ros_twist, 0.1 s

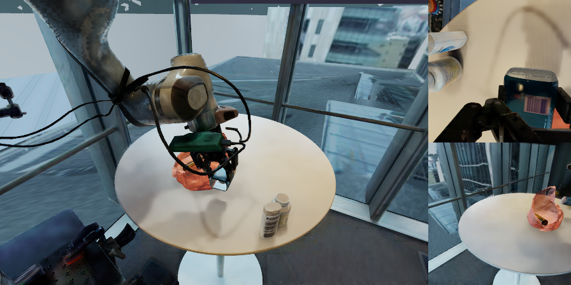R 523 -90 129, 7 -24 -97, -32 91 -25, 58. Camera 163 -391 548, 63 56 -53, 66 -75 -1

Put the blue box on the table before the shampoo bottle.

twist: {linear: {x: -0.064, y: -0.108, z: -0.011}, angular: {x: -0.03, y: -0.03, z: 0.40}}
gripper: {position: 0.017}
